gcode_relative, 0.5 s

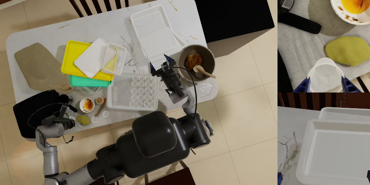R 436 -235 162, 95 12 -29, 13 -99 2, 103. L 277 437 127, 16 -11 -98, -56 -83 0, 40. Camera 185 -8 1410, 8 -3 -100, -36 -93 0

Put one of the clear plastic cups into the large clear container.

T2 G91 G1 X-0.1 Y-6.2 Z15.4 A0.0 B0.0 C0.0 S37.7
